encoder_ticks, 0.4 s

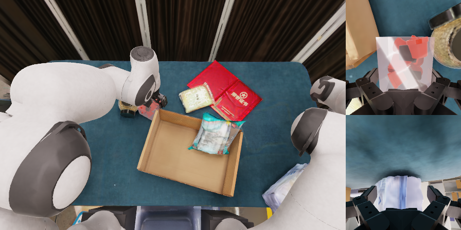R joints -19 53 -25 -86 2 81 -67, 321 -589 55, -77 34 -54, -40 -91 1, 85. L joints -8 22 -8 -126 5 147 143, 530 97 68, -2 0 -100, 45 89 -1, 85. Camera 161 -11 872, 36 1 -93, 6 -100 1
1831,2655,1760,1064,2068,2970,1287,85,1960,2298,1955,615,2103,3716,3670,85

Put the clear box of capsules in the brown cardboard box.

1831,2655,1760,1064,2068,2970,1287,85,1952,2316,1964,626,2116,3730,3658,30
